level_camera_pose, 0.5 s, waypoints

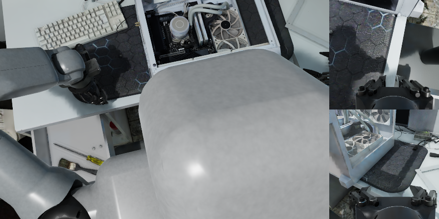R 518 924 417, -55 59 59, 73 -1 69, 89. L -215 995 298, 20 98 -1, 42 -10 -90, 26. Camera 1056, 0 97 25, 100 0 0
R629731354445559559573499569089 L446749324520598499542490410026

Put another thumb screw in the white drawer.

L454751373519597516551504414026
